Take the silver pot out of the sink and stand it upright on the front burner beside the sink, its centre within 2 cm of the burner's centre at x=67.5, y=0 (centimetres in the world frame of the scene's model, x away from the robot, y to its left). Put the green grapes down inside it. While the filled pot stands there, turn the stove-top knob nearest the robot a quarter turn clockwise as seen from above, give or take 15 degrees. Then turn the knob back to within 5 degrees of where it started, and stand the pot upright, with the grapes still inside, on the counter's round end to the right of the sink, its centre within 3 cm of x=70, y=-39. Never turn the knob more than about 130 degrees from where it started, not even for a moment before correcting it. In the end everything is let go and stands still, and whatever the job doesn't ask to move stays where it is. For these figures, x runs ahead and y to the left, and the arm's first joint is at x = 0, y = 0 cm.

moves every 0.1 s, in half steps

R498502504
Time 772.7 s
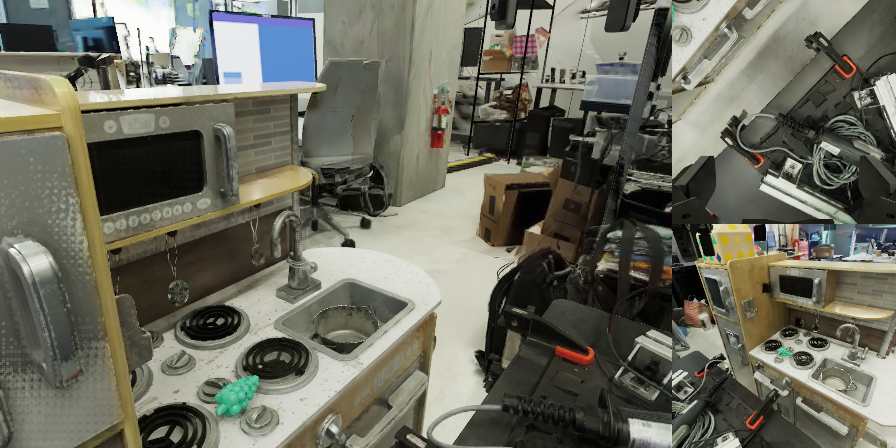C521 R544496343501600499600500510085

R492506518500506500500
R482514536500516500500
R473524558502524500500
R465536576502532500500
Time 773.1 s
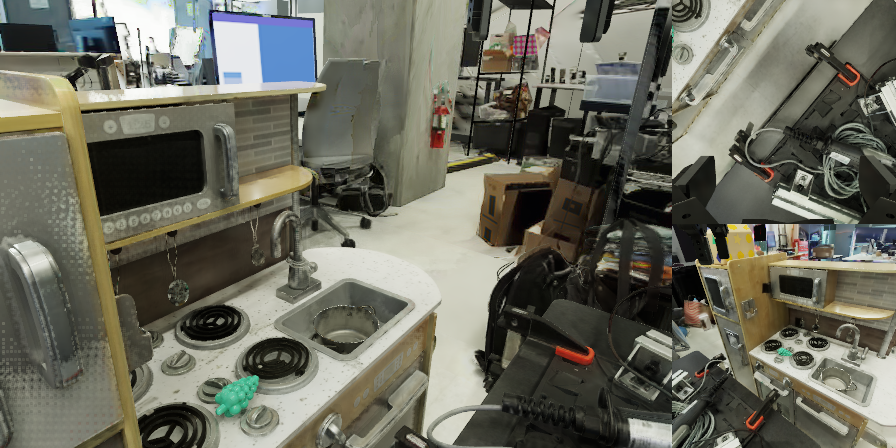C521 R541499350500600499600500500085

R457548593502538500500
R451562605502544500500
R447576613504548500500
R443592619504552500500
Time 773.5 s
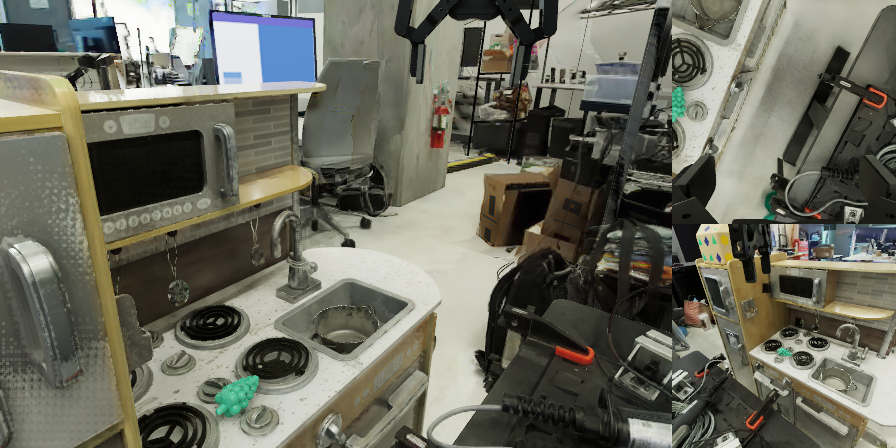C521 R533508366500600501597500477085

R441606621504556500500
R439622621502560500500
R441634617502562502500
R443648613502564502500
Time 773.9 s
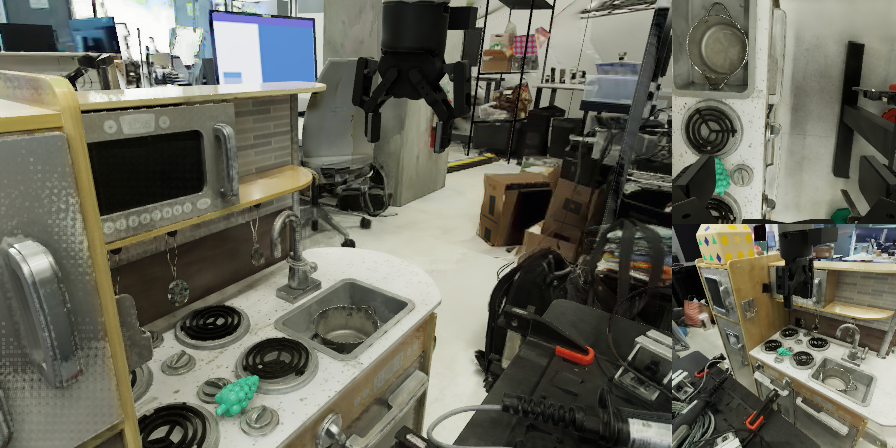C521 R521531391500600504579502439085

R447658603504562502500
R453668591504562502500
R457674577504560504500
R465674564504560504500
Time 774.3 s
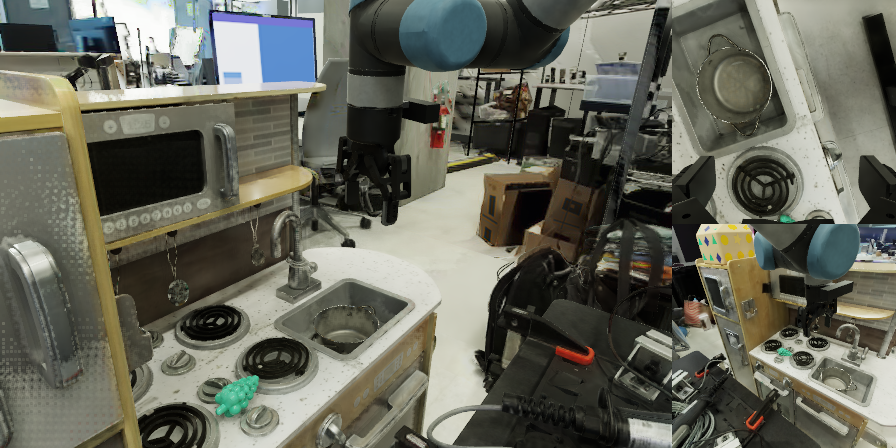C521 R513561407500600507551506414085

R469670550502556504500
R476664538502554504500
R480654526502548504500
R486640518502542504500
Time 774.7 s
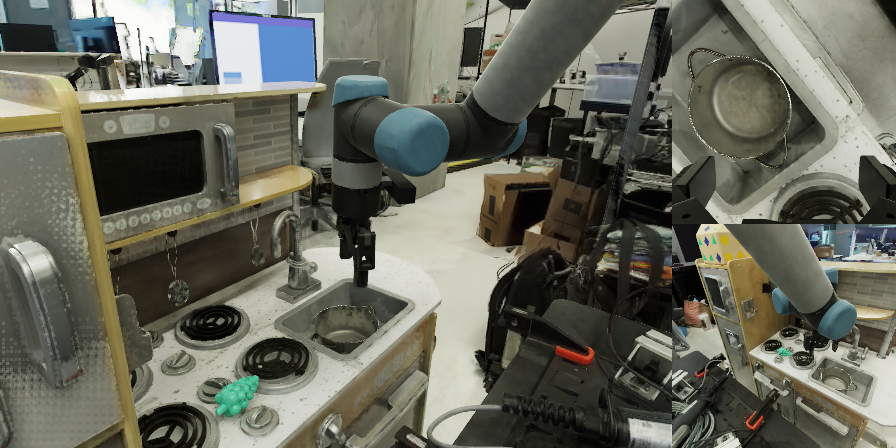C521 R508588414500600509520509403085

R490620510500536502500
R496600504500530502500
R498576498500522502500
R500548496500514500500
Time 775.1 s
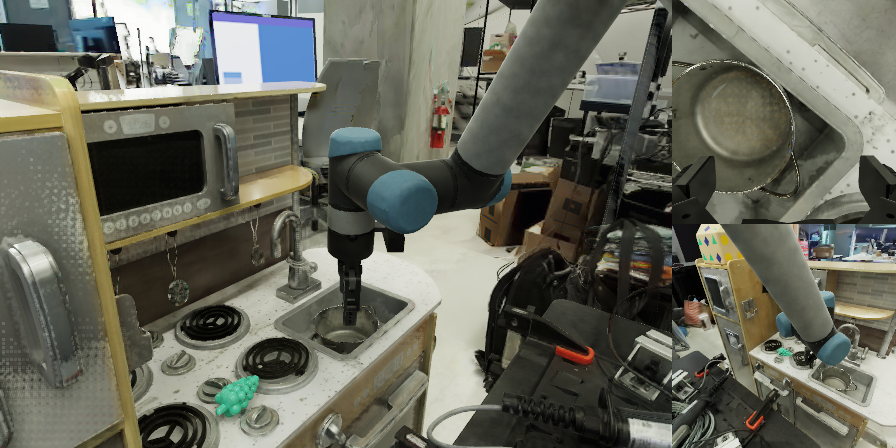C521 R507605416500599510503510401085

R500524496
R500508498
R502506496
R502506496
R502506496
R502506496
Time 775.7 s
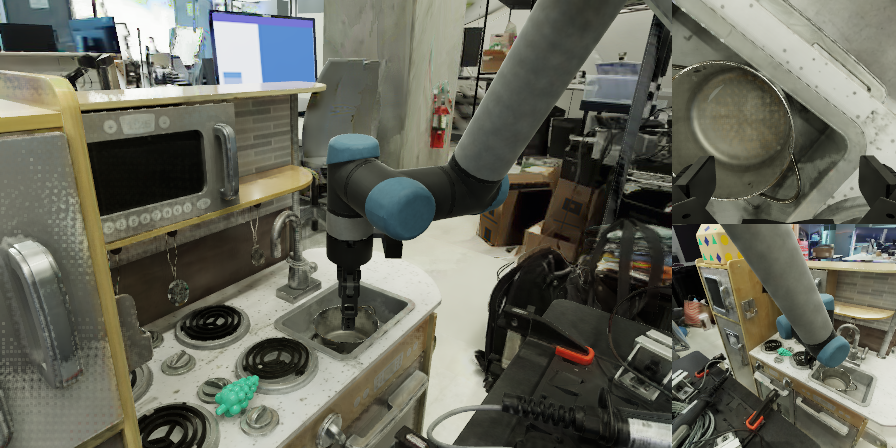C521 R507606416500600510501510401085

R502504496
R502502496
R500502498
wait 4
R500508500500500500460
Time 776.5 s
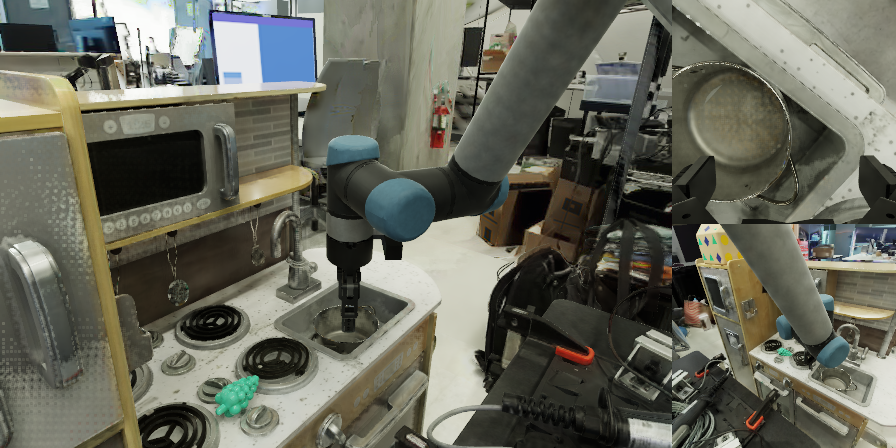C521 R507607415500600510501510400084

R500514500500500500460
R500520502500500500460
R498520502500500500460
R498520504502500502468
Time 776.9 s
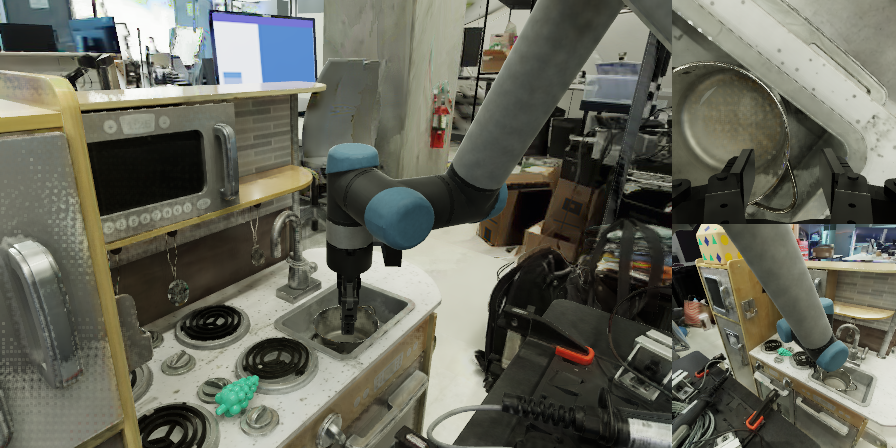C521 R507610415500600509501509400033

R498520504502500502481
R498524504500500500494
R498530504
R500532504
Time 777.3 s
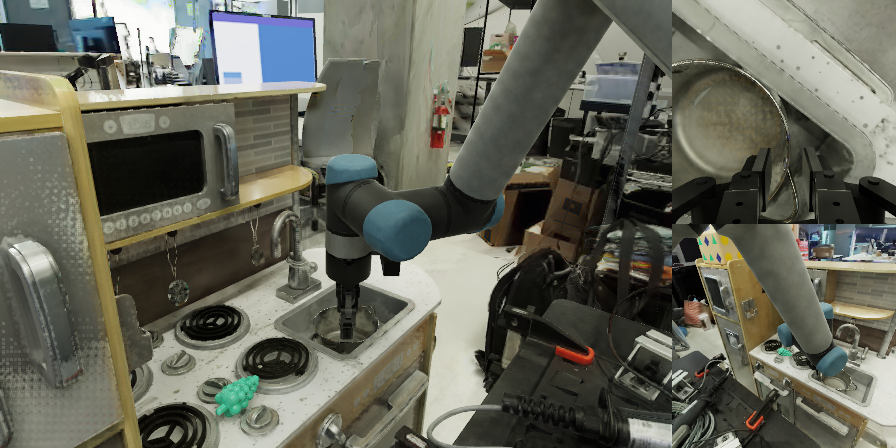C521 R507615416501600509501509400021

R500532504
R500532506
R498534506
R500534506
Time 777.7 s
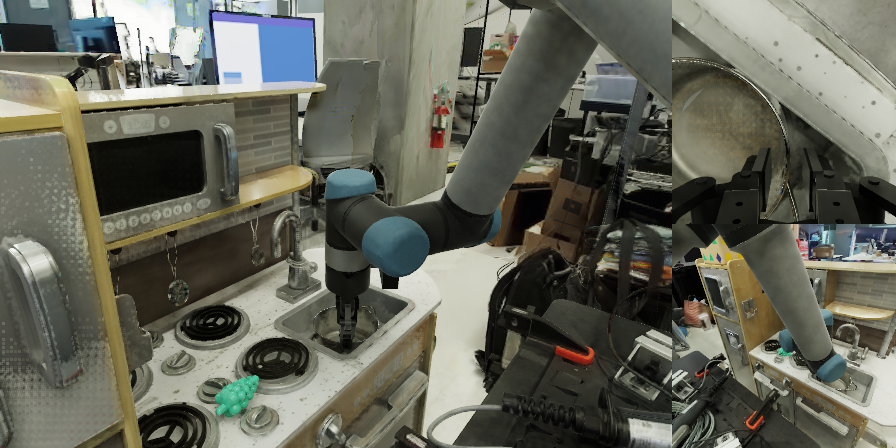C521 R507620416501600509501509400021

R500534506
R500530506
R500520506
R500510504
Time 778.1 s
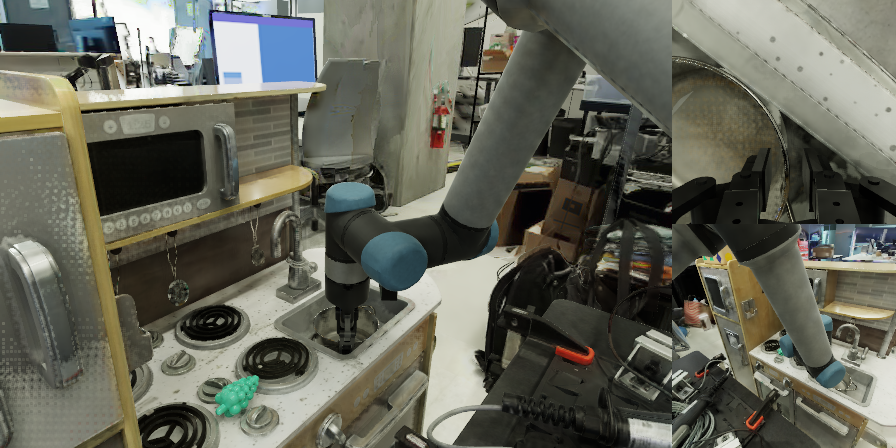C521 R507625416501600509501509400021

R500502504502498502479
R500500504502498502479
R500500504502500502482
R500500502500500500495
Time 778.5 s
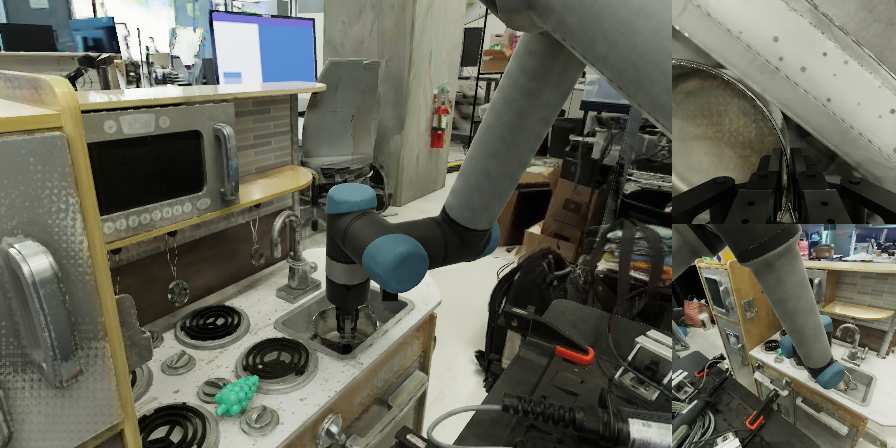C521 R507625417500599510501510401005

R500500502500500500495
R500500502500500500495
hold
hold
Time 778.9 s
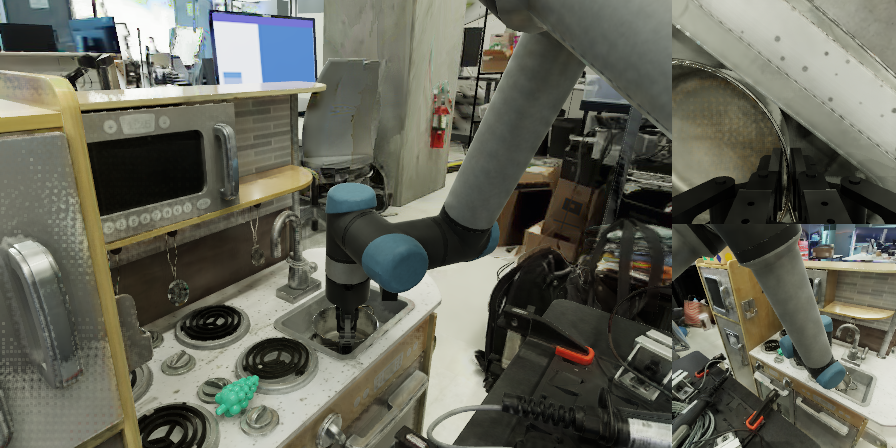C521 R507625417500599510501510401005

hold
hold
R500464500
R500428500
R500396500
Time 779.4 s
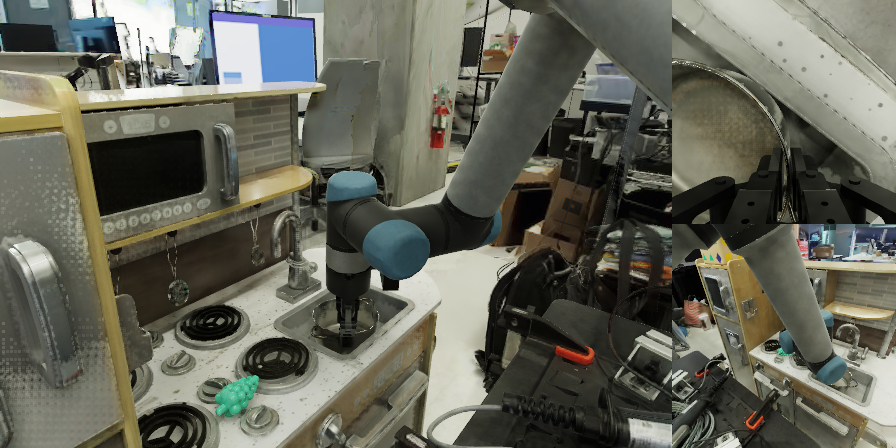C521 R507618417500600510501510400005

R500392502
R488406496
R478422490
R470448482
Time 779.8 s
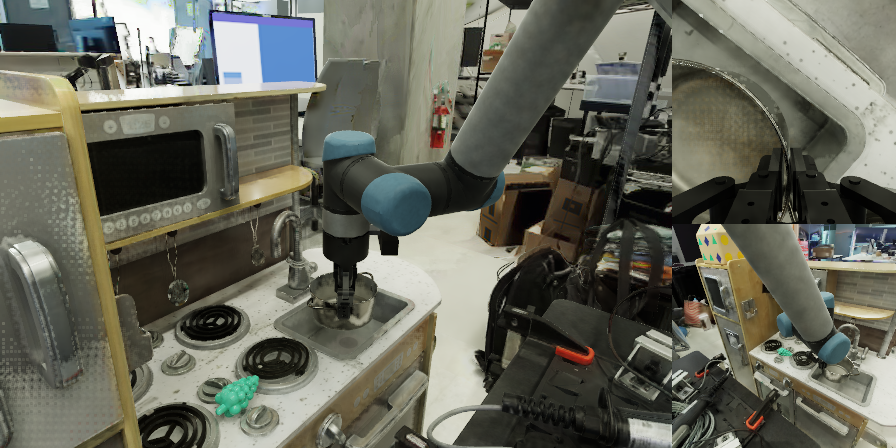C521 R505605416500600510501510400005

R470460482
R480478488
R490484496
R498490502
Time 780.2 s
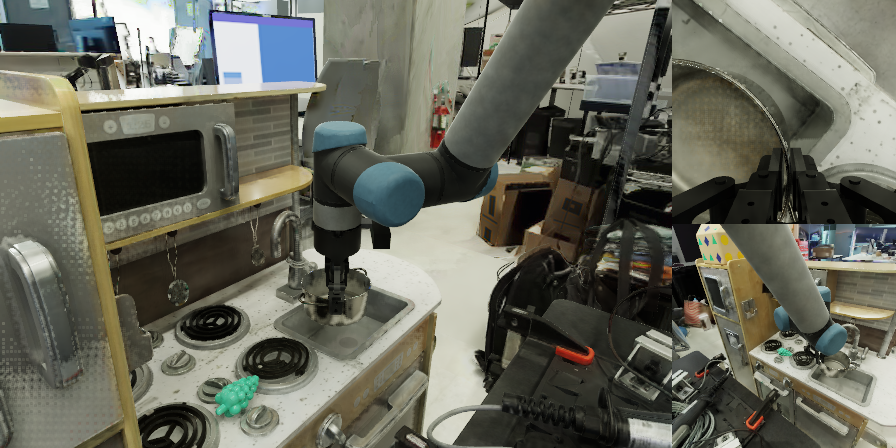C521 R502601413500600509501509400005

R498490502
R498490502
R498490502
R500494502
hold
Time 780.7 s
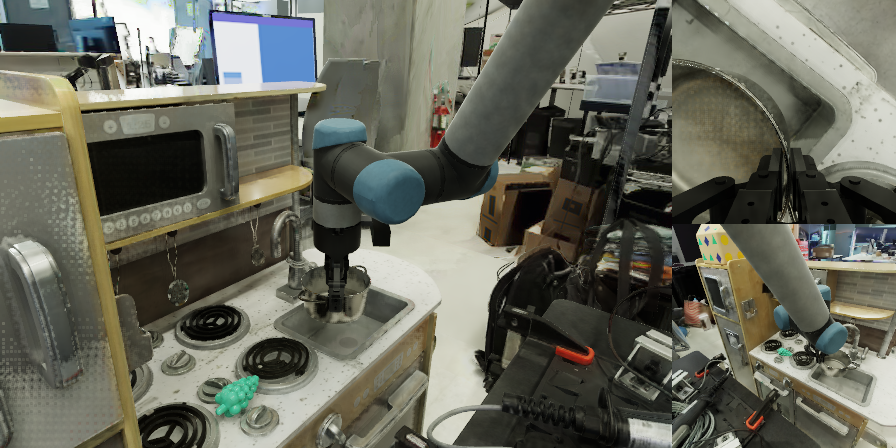C521 R502600414500599510501510401005

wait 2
R500498500500498500495
R498500496500492500495
R496500492498482500495
R494500488498472500495
R492500486498464498495
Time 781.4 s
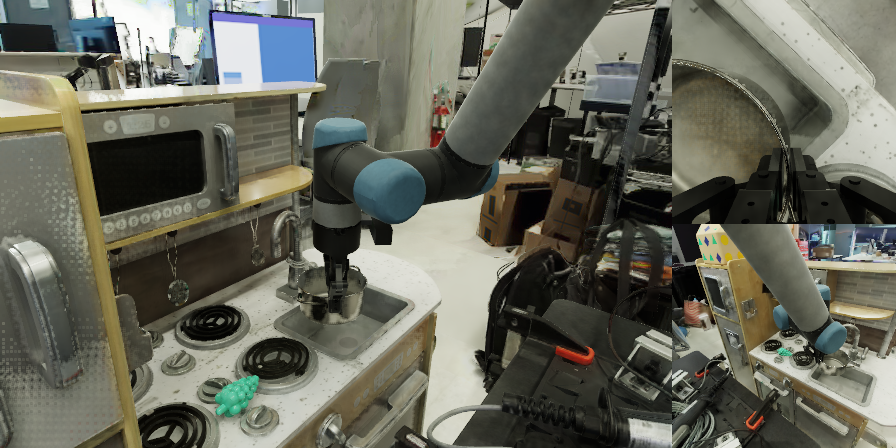C521 R501600412499600509513509401005

R492500482498456498495
R490502480498450500495
R490500476498446500495
R488502474498442500495
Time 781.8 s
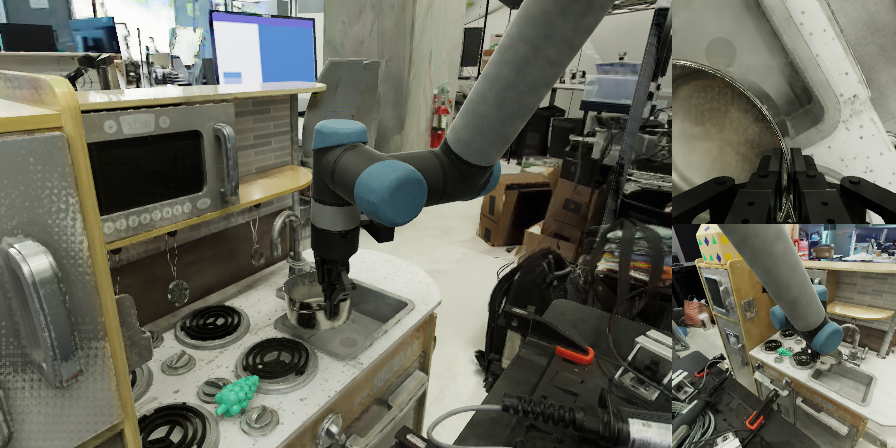C521 R500600409497600508542508410005

R486500474498438500495
R486502474498436502495
R486500472500436502495
R488500472500438502495
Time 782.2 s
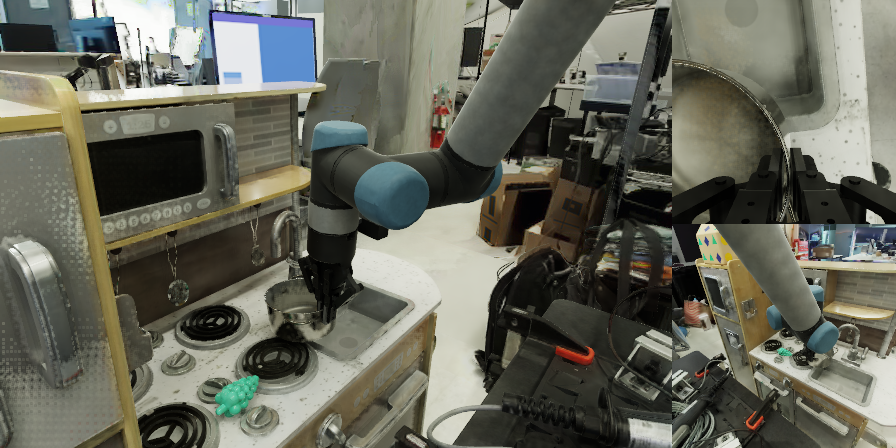C521 R498600404494600505574508433005

R488500474500438502495
R490500476500442502495
R490500476500446502495
R490498478502452502495
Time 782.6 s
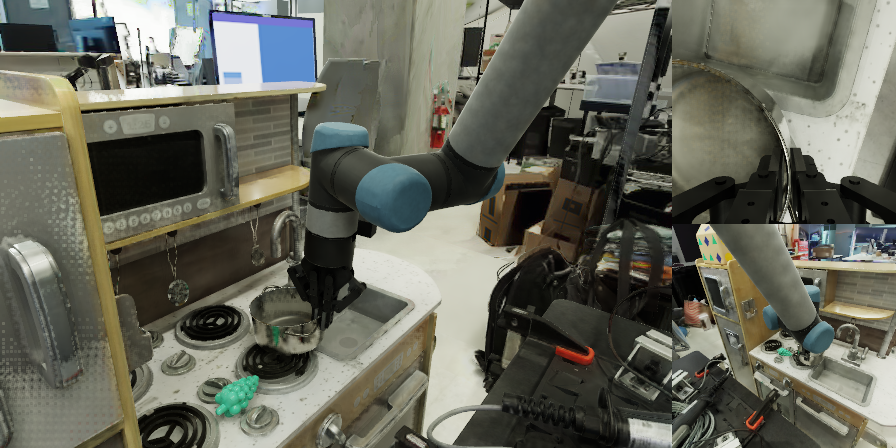C521 R496600400492600503592509462005

R490500482500458502495
R492500484500464502495
R494500488500474502495
R496500492502484502495
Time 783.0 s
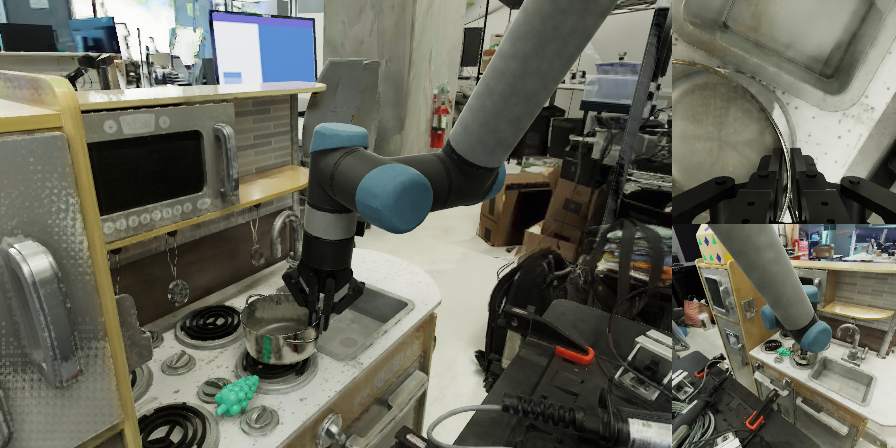C521 R495600398491600502598510482005

R496500496500494500495
hold
hold
hold
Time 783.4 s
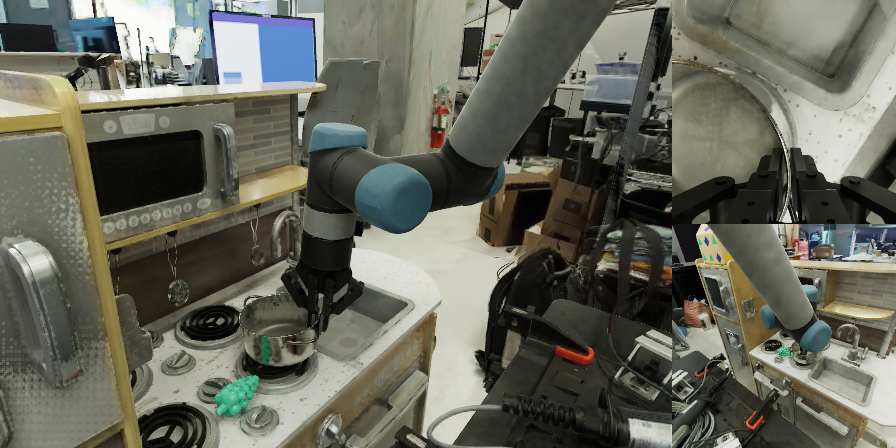C521 R495600397491600501598509484005

hold
R500510500
R500520500
R500522500
R500518500
R500510498500500500516
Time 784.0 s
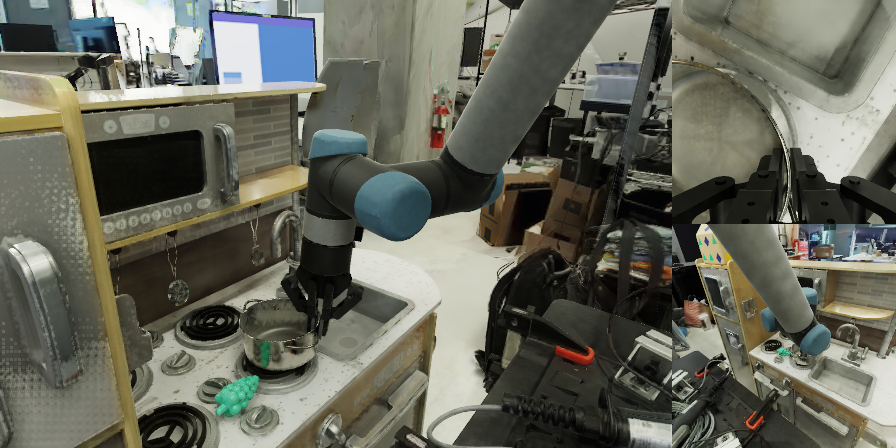C521 R495603398491600502598510484005

R500508498500500500516
R500506498500500500516
R502506500500500500505
R502498498
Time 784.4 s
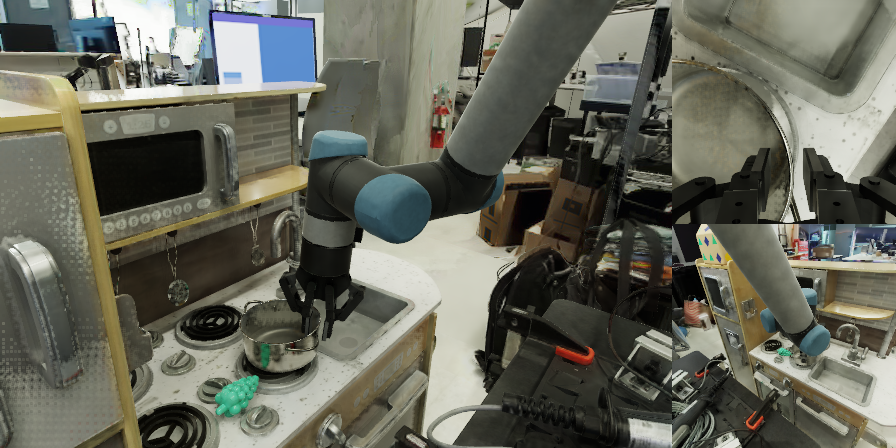C521 R494603397490600502598510484021

R504490498
R504468498
R506450500
R496438492500500500532
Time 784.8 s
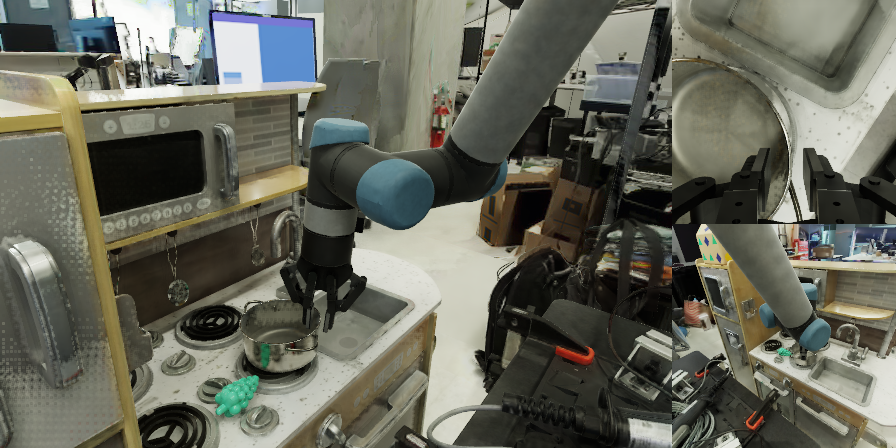C521 R495597397490600502598510484022

R486438486500500500532
R460440466500500500529
R443438455500500500518
R456458465500500500506
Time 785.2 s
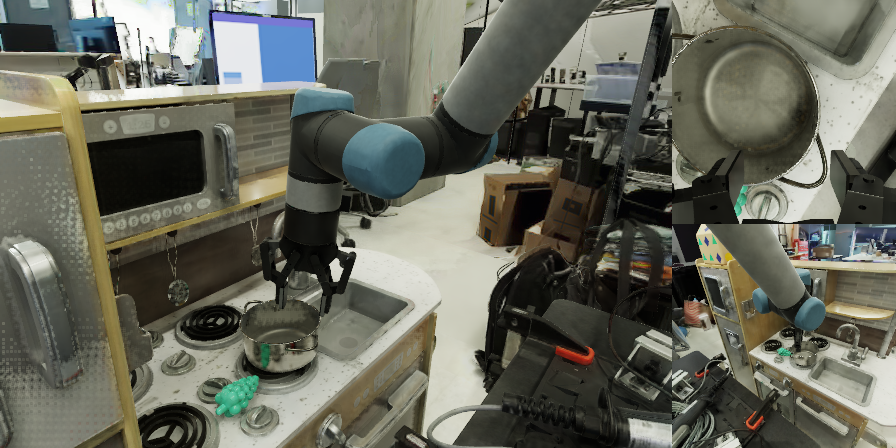C521 R488587391490600501598510484053

R480478486
R500496502
R500496502
R500496502
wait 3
R494504496
R476516486498508498500
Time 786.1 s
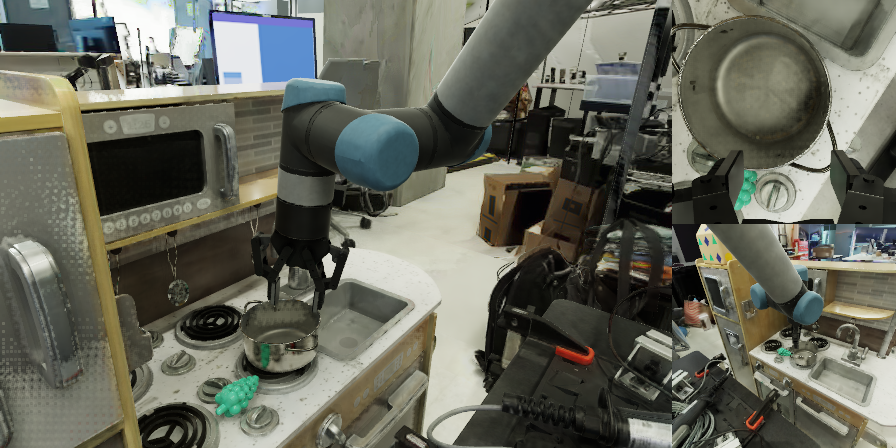C521 R486586390491600502598510484053

R454534471496518494500
R433554453496526492500
R423568439496530490500
R421574433496530490500
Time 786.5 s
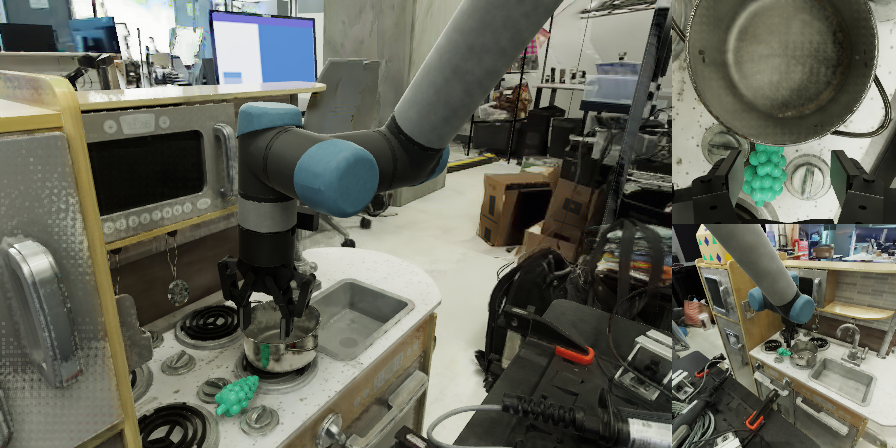C521 R475594382495600501595505468053

R429570433496528490500
R443560441498522492500
R466544458500514494500
R484526478500508496500
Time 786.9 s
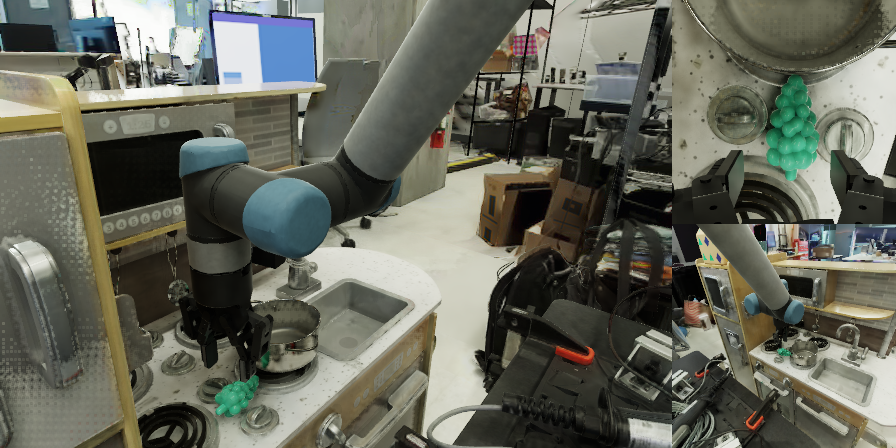C521 R465602373499600501590501456053

R498514492
R502508496
R502508496
R502508496
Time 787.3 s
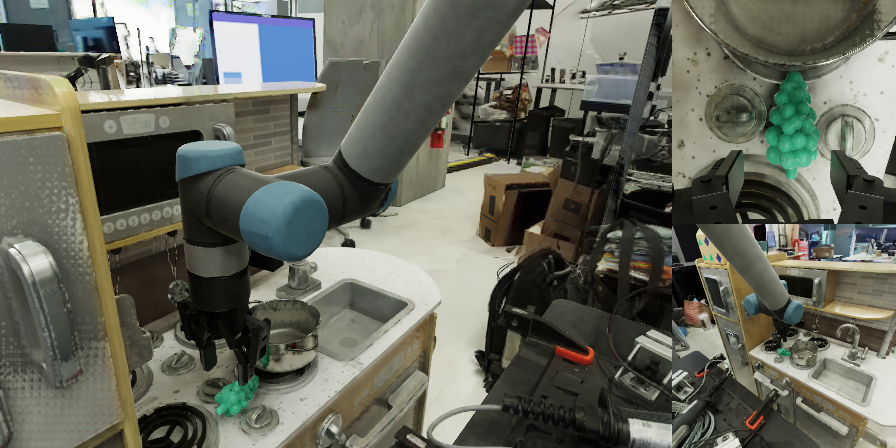C521 R465603373500600501590500455053

R502506498
R502504498
hold
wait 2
R498512496500510500500
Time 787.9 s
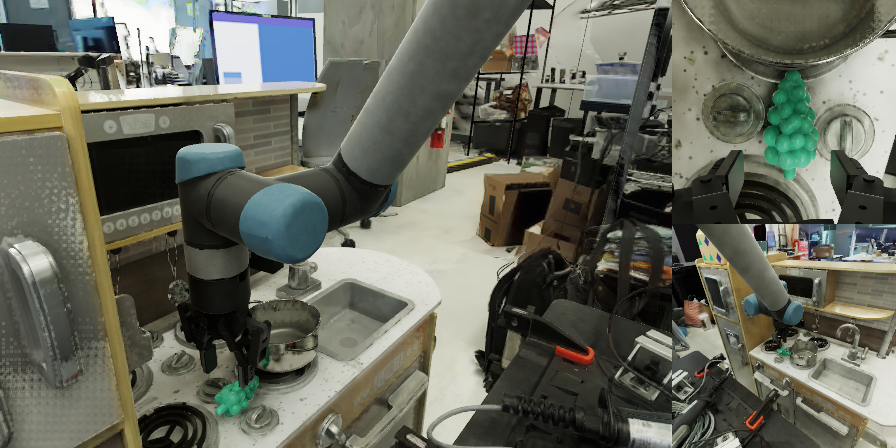C521 R465604373500600500590500456053

R496520490500522500500
R496528486500532500500
R494526486500534500500
R496530492500522500500
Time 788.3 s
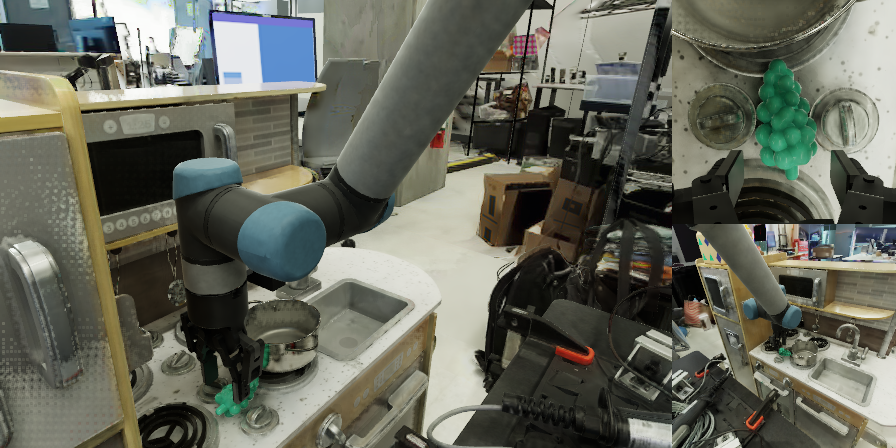C521 R464608370500600500580500440053

R498532496500510500500
R500532500
R498528502
R498518502
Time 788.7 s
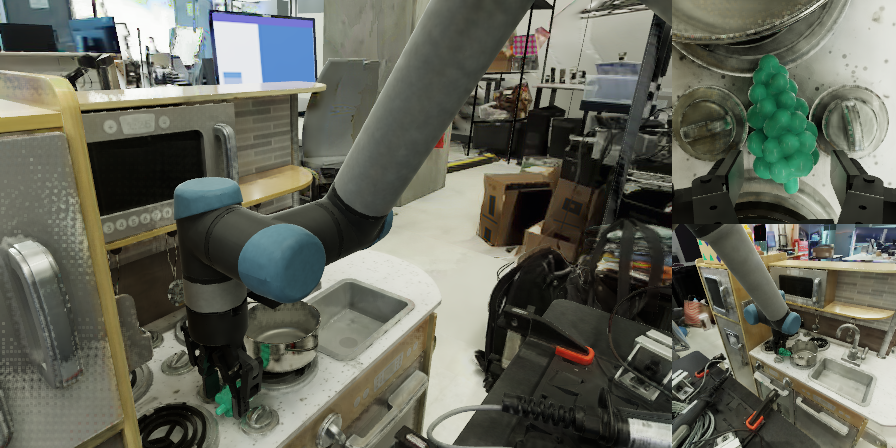C521 R464614370500600500579500438053

R498510502
R498502502500500500460
R498500502500500500460
R498498502500500500460
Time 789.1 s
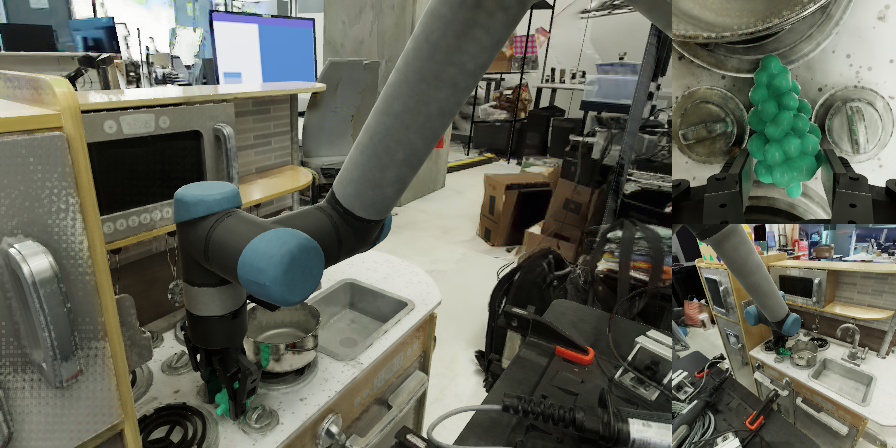C521 R464615370500600500579500438041

R500500500500500500460
R500500500500500500460
R500500500500500500460
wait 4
R500486500
R498472498
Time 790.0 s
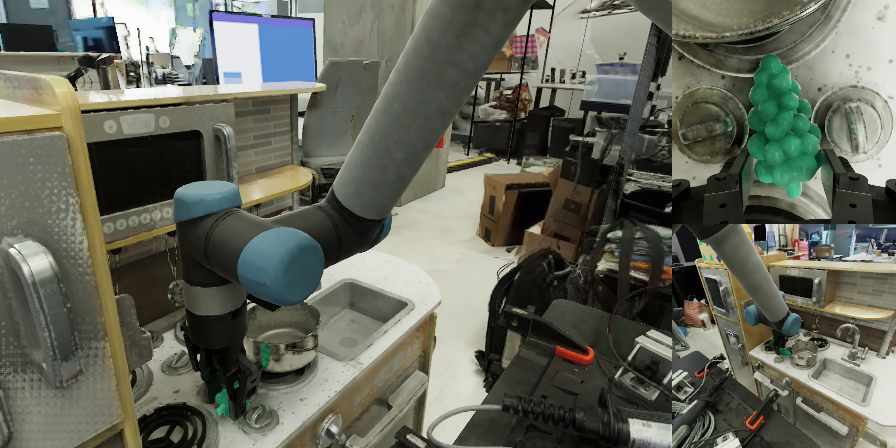C521 R464614370500600500579500438041

R496444494
R494424490
R494406492
R496402498
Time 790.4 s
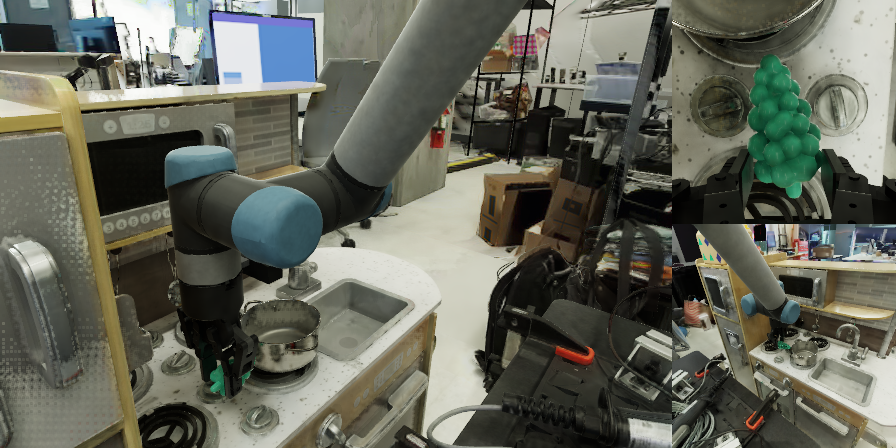C521 R464602369501600500579499438041

R504412512
R510424522
R510454522
R504472514
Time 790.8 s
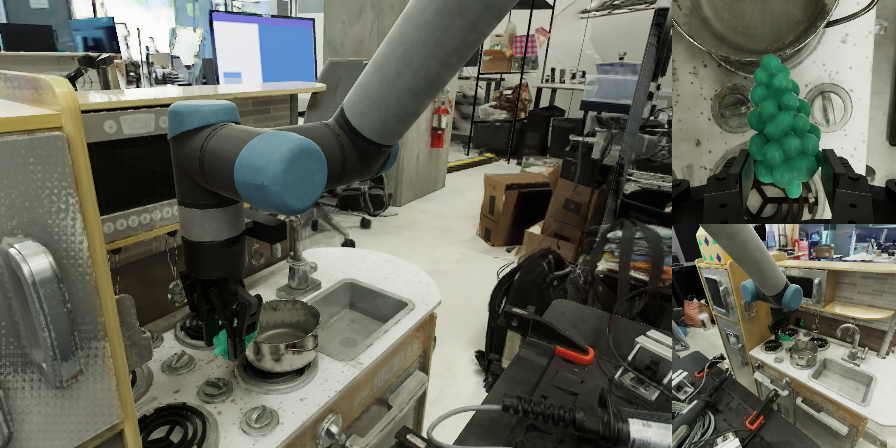C521 R465591371501600500579499438041

R500488506
R500490504
R498490504
R498490504
R498490504
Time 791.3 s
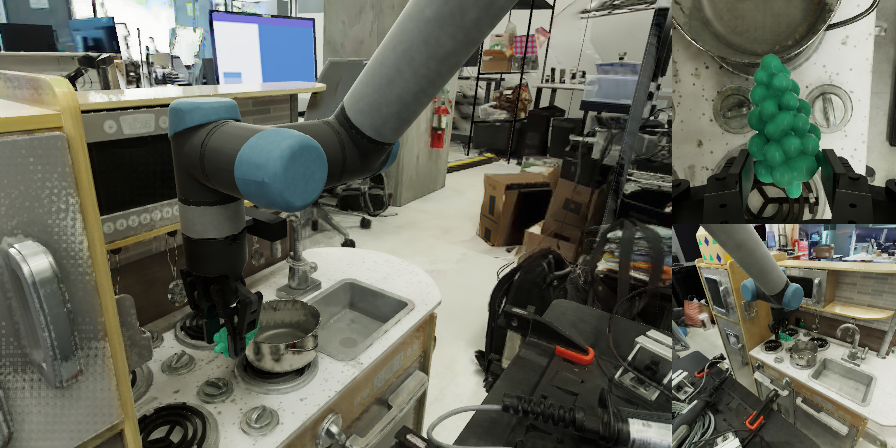C521 R465590372501600500579499438041

R500494502
hold
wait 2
R506500514500496500490
R525500550500488500490
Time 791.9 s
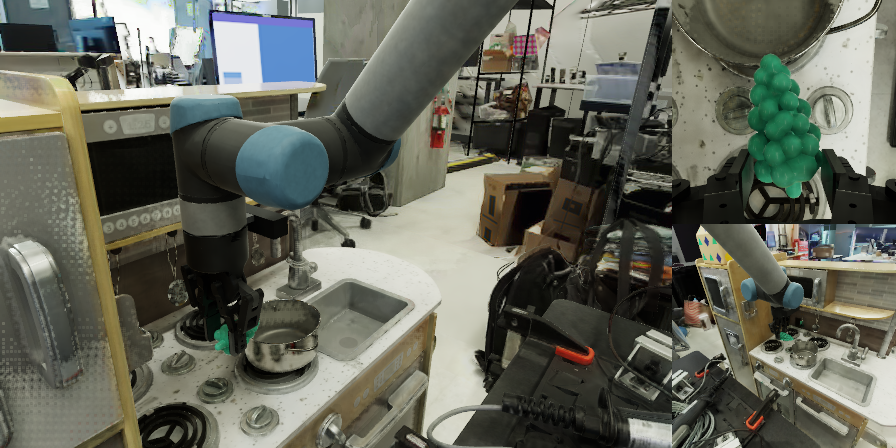C521 R466590373500600500580500440041

R549502593500476500490
R567504619500470500490
R571508613500470500490
R555508581498478500490
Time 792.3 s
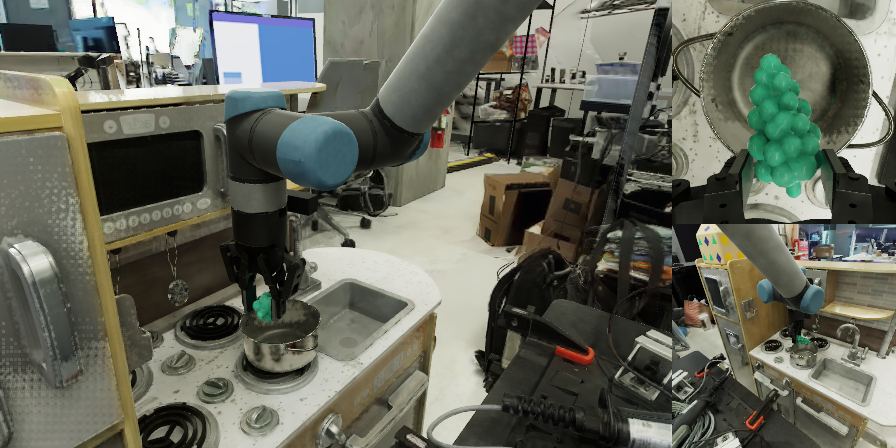C521 R476589393500600501589501454041

R528510538498488500490
R506508508
R500510496
R500510496
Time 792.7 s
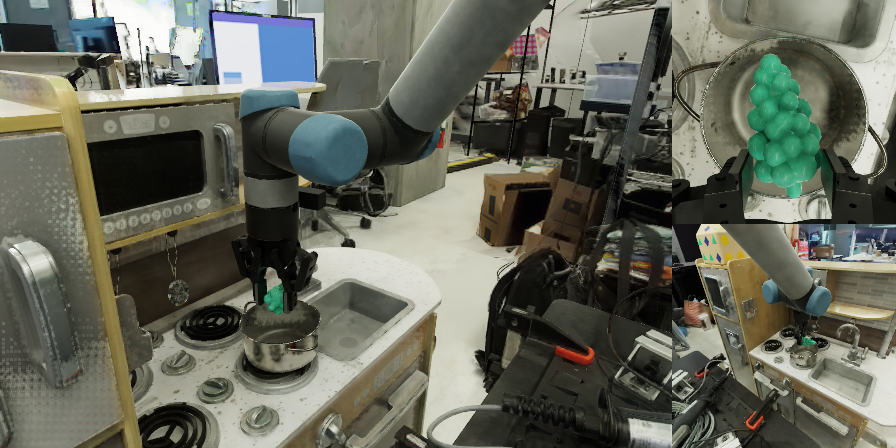C521 R479589396499600500590501457041

R500508498
R500508496
R500506498
R500504498
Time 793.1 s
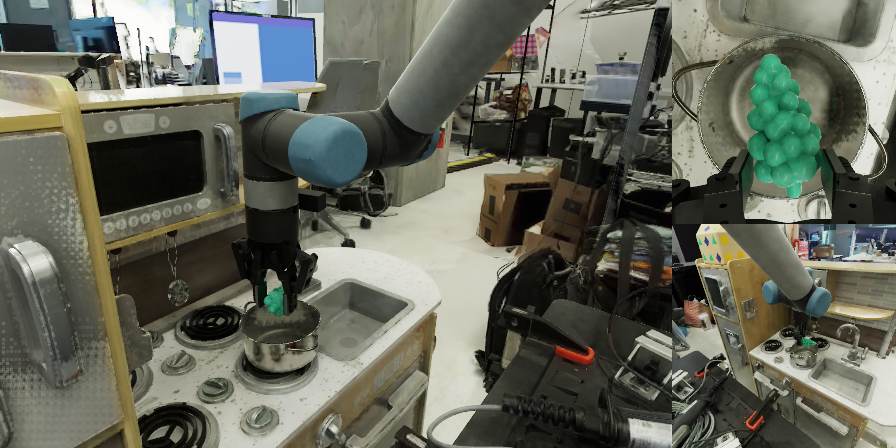C521 R479590396500600500590500457041

hold
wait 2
R500514500
R498524500
R498526502
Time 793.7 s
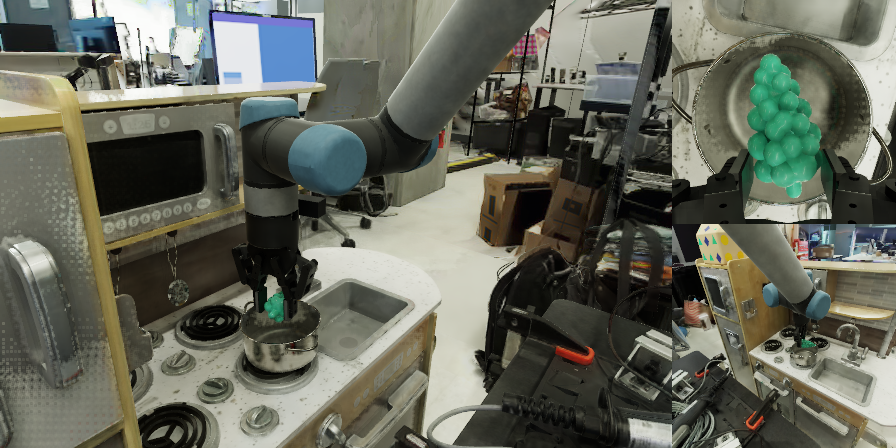C521 R479593395500600500590500457041

R498524502
R500528502
R500534500
R500534502
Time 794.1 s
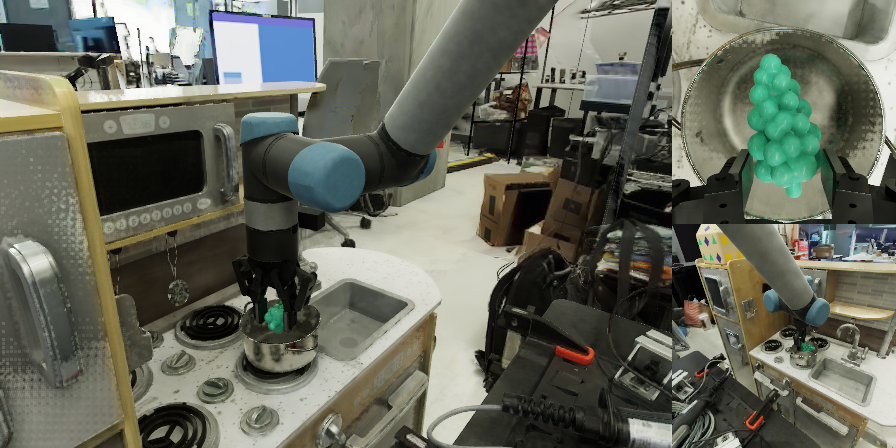C521 R478598396500600500590500457041

R500532500
R500532502
R500532502
R500528502
